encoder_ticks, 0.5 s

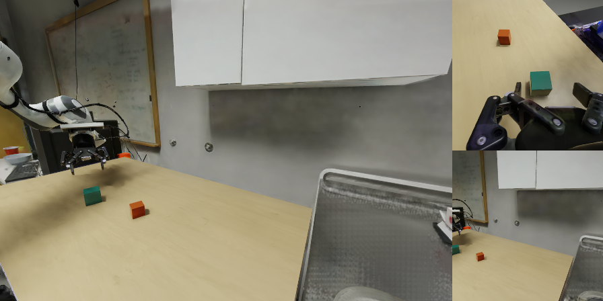R joints 45 35 -13 -93 -21 85 -31, 481 185 111, -27 -71 -65, -93 37 -1, 88. Camera 197 -596 365, 84 48 -24, 50 -87 2
2558,2444,1904,995,1811,3016,1694,88

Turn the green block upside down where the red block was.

2557,2435,1903,990,1808,3006,1685,88
